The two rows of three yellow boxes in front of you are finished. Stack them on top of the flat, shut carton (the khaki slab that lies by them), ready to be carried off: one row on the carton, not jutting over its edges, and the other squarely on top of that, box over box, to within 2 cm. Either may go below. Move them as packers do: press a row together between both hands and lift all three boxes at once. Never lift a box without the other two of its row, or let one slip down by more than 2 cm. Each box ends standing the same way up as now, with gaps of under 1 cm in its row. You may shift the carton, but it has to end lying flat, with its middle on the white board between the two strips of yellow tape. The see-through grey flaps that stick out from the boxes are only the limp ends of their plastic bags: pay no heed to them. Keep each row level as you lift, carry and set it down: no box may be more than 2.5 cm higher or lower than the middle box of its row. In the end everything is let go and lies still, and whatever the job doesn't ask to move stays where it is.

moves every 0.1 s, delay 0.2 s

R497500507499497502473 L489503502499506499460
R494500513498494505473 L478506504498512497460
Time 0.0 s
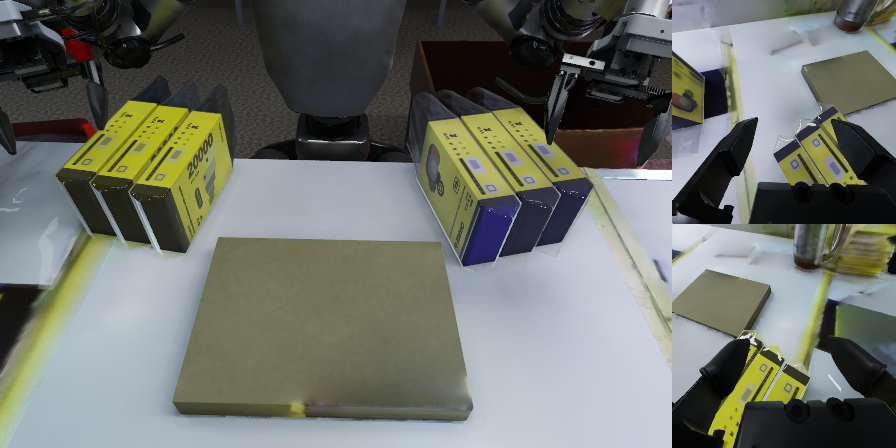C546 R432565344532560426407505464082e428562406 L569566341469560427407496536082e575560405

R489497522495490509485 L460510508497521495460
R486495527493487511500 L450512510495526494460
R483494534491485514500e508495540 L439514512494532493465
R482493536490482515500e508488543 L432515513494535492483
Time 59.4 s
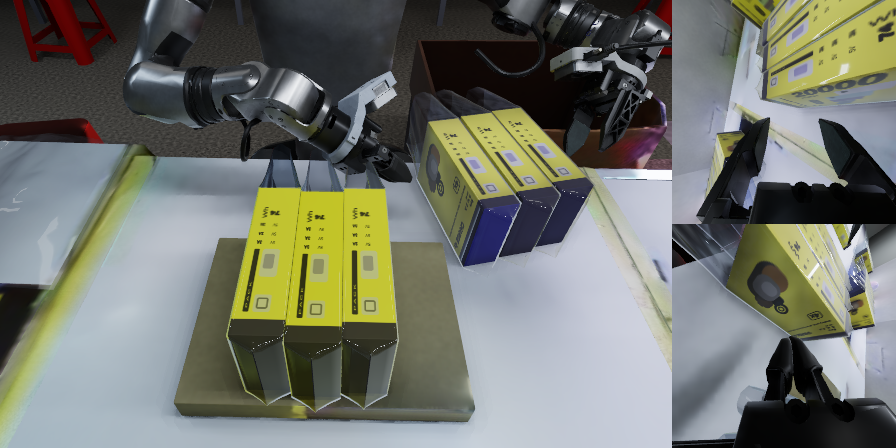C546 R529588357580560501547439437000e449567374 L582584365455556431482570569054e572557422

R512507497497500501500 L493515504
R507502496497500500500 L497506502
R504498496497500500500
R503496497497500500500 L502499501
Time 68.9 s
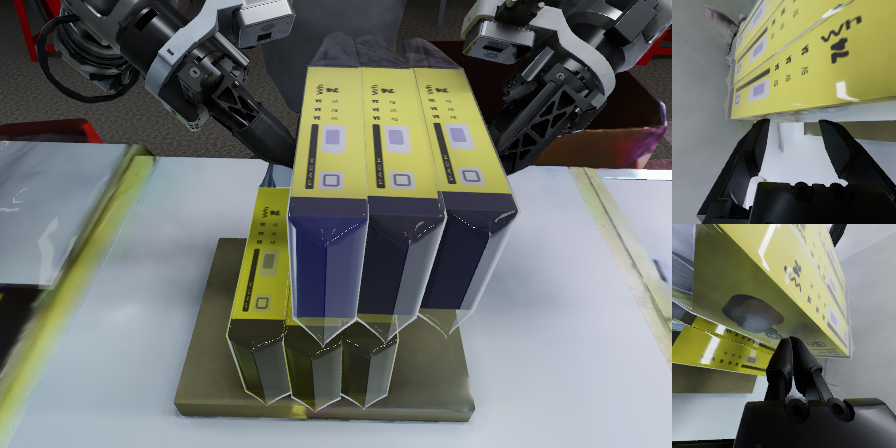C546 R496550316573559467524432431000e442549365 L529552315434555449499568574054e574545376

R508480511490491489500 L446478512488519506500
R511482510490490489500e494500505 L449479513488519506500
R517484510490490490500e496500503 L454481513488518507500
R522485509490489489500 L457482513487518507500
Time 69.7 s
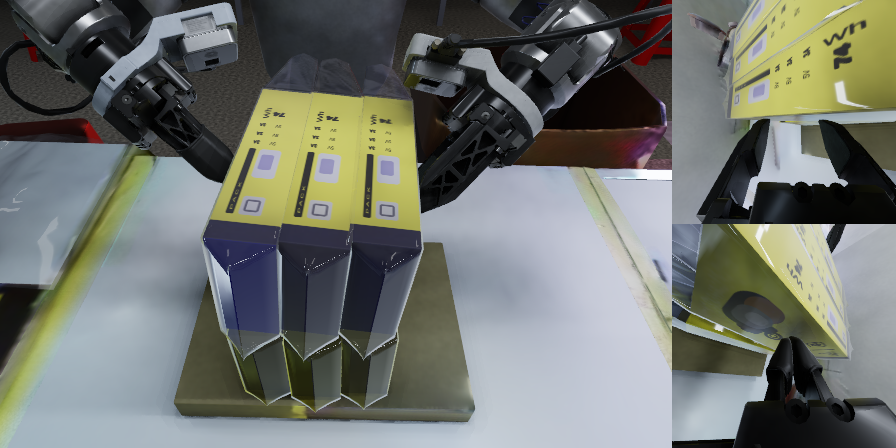C546 R486555316572558463521431431000e435551371 L518559313432555452502567574054e570549372

R526485509493490491500 L465478517490517506500
R526487510494490492500 L466481517491517506500
R525488511495489493500 L466483518492517506500
R525489511495489493500 L467485518493517506500
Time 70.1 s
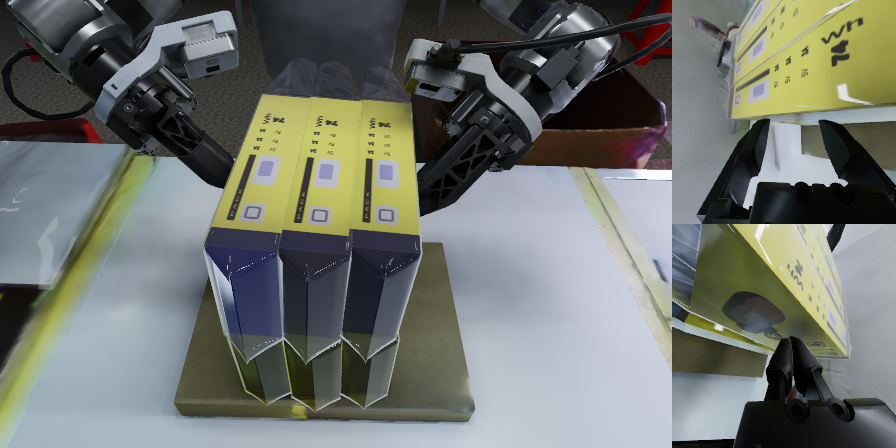C546 R486557316573558463520430431000e435551372 L518559313431555452503568574054e570549372

R524491511496489493500 L467487519494517505500
R524490511496489493500 L468487519495517505500
R524489511496490493500 L468487518495517505500
R525488511496490493500 L468486518495517505500
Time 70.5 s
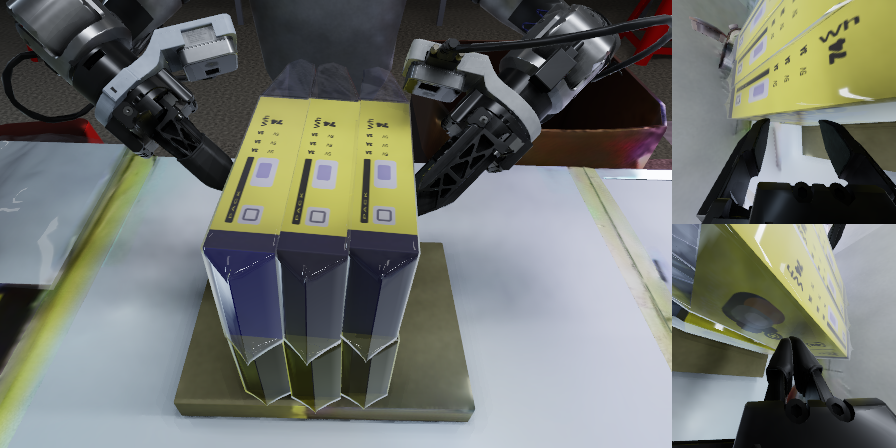C546 R486557316573558463520430431000e435552372 L518559313431554452503569573054e570549372

R525488511496490493500 L468485517495516505500
R525488511496489493500 L468485517495516505500
R525487511495489493500 L468485517495516505500
R525487511495489493500 L468485517495516506500
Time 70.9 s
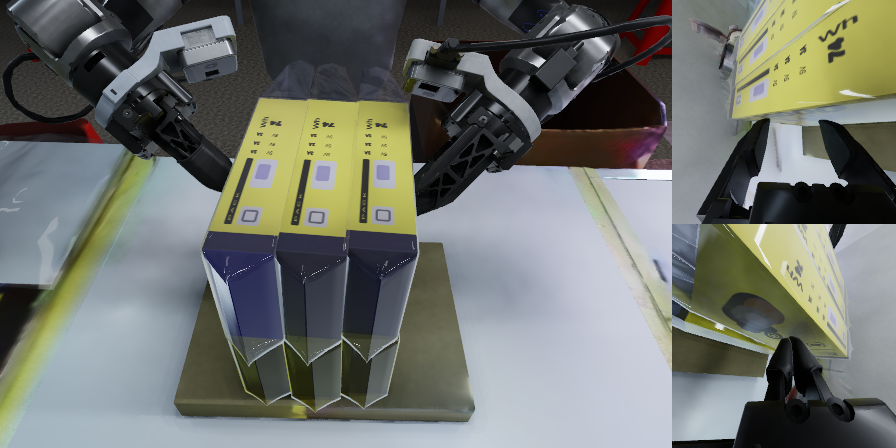C546 R485557316573558463520431431000e435552372 L518559313431554452503569573054e570549372

R525487511495489493500 L468485517495516506500
R525487511496489493500 L468484517494516505500
R525487511496489493500 L468485517495516505500
R525487511496490493500 L468485517495516505500
R525487511495490493500 L468485517495516505500
R525487511495489493500 L468485517495516505500
R516492508496493495500 L479489511496511504500
R506498504498496497500 L489494504497506503500
R499501503499499499500 L497497501499503502500
R494503502500500500500 L506501497501500500500
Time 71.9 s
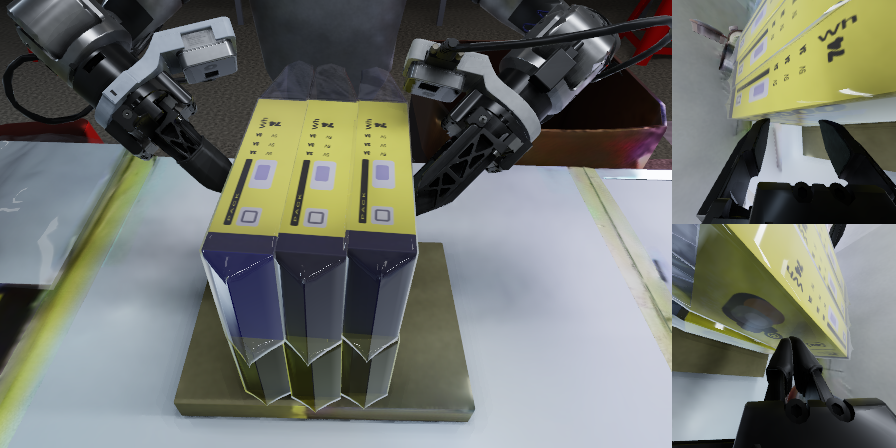C546 R485558316573557462519430431000e435552372 L518559313430553452503569572054e570549372

R486501504 L514498497
R479498504 L522493495
R471500507501501499540 L523488494497500500526
R469507513501501498540 L519488494496500500526
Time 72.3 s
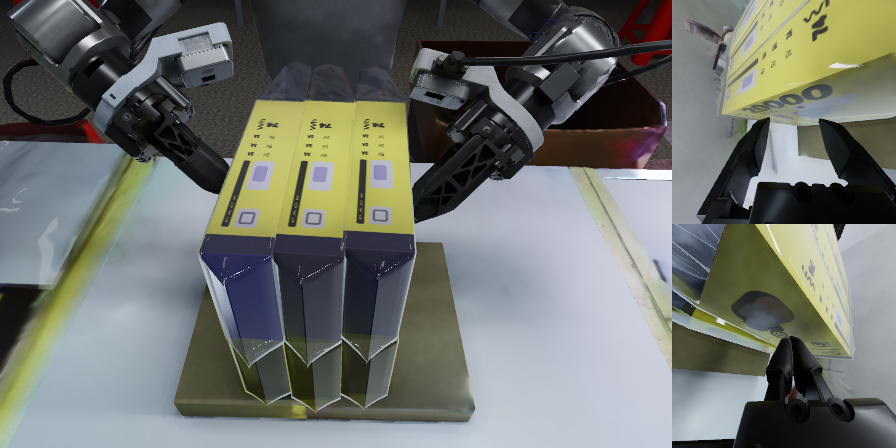C546 R483559317573557463521430432000e433552375 L520562314429555455505567574054e570550373

R471510516500500498540 L515490495496500500514
R475506515499500498540 L514491496497500500500
R484499508498500498536 L509491496497500500500
R492496502499500498520 L505491496497500500500
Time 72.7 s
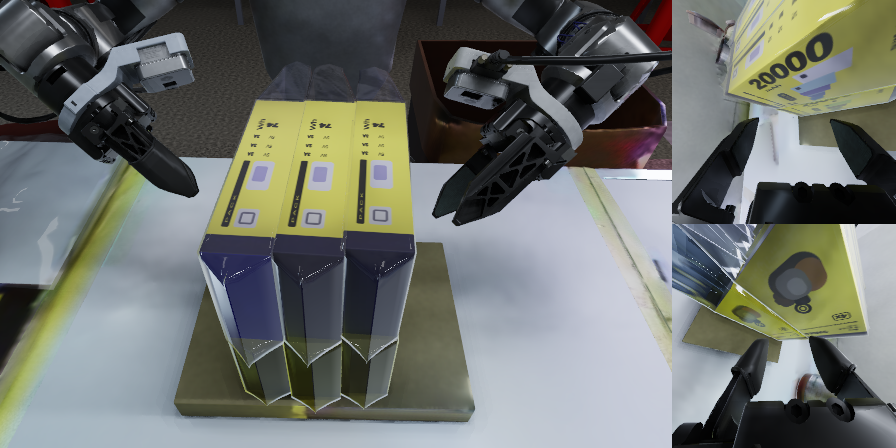C546 R473563322573558464520431431052e429553381 L526561313429554455504567574080e572549375

R497495499499500499506 L502492497497500499500
R497497499 L502492497497500499500
R497498499 L502492497497500499500
R497498499 L502492497497500499500
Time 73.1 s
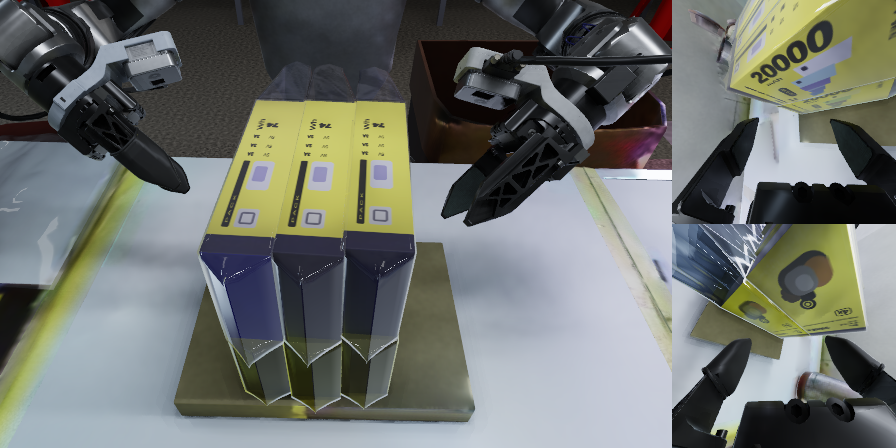C546 R471563324573557463520430432079e428553384 L528561313429554455504567574080e572549375

R498498500 L501493497
R498499500 L501495498
L501497499
L500498499
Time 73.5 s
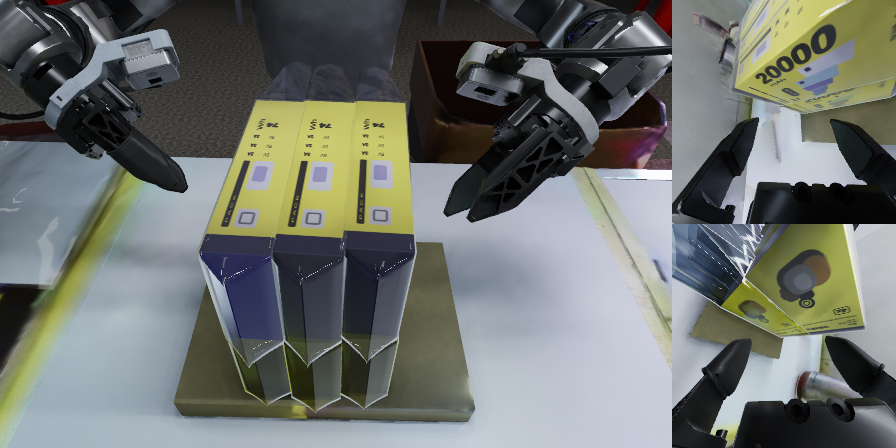C546 R471562324574557463520430432079e428553384 L528559313429553454504568573080e572548375

hold
hold
hold
hold
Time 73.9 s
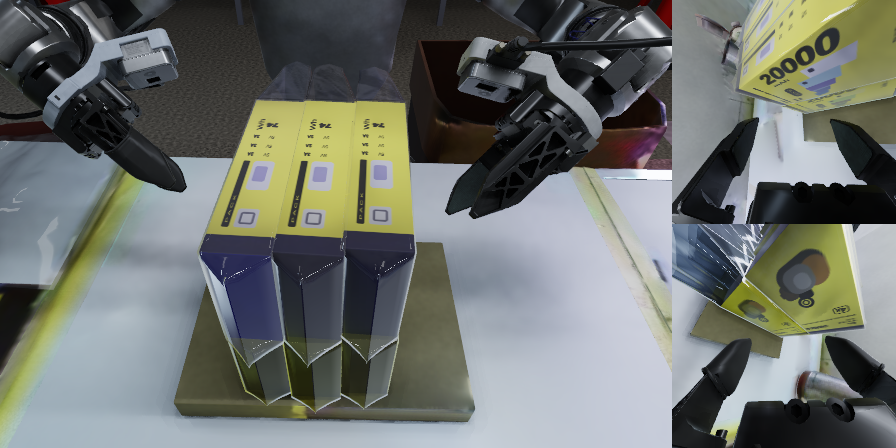C546 R470562323574557463520430432079e427552384 L528559312429553454505569572080e572548375

hold
hold
hold
hold
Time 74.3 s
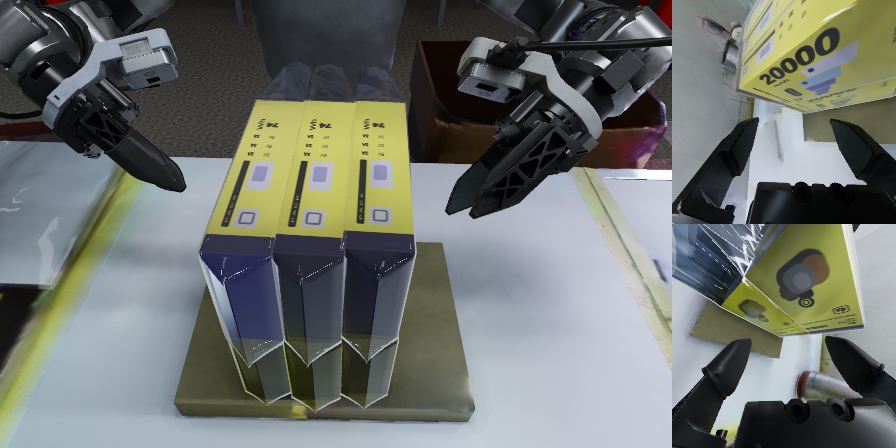C546 R470562323574557463520430432079e427552384 L528559312429553454505569572080e572548375

hold
hold
hold
hold
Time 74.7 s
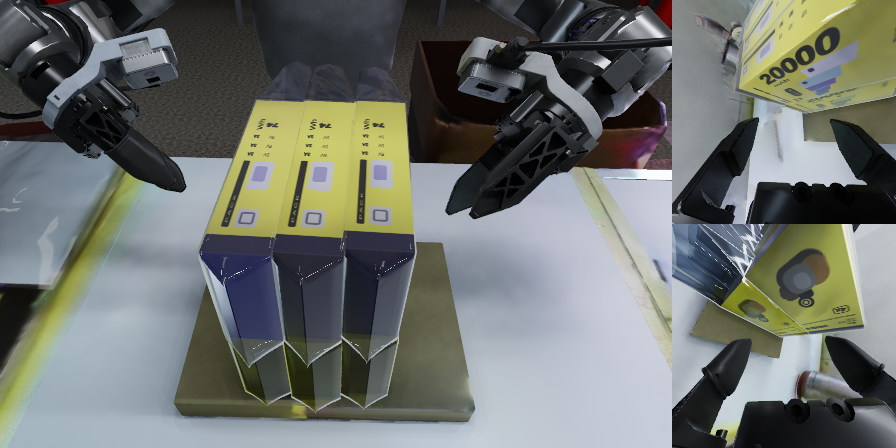C546 R470562323573557463520430432079e427552384 L528559312429553454504569572080e572548375

hold
hold
